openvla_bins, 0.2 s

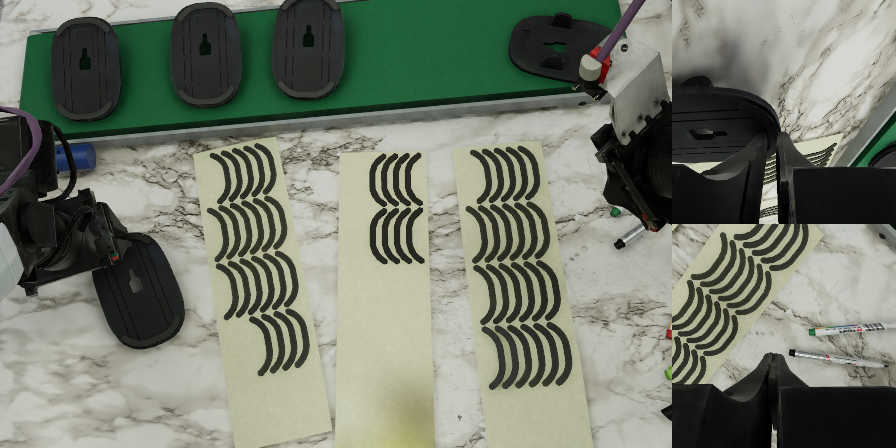R 263 -35 762, -36 -12 92, 73 -66 20, 0. L -243 19 882, -3 11 99, -29 -95 10, 10. Camera 852, -9 -38 -92

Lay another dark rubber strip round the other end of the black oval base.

128 128 128 128 128 128 0 127 124 121 135 128 128 59
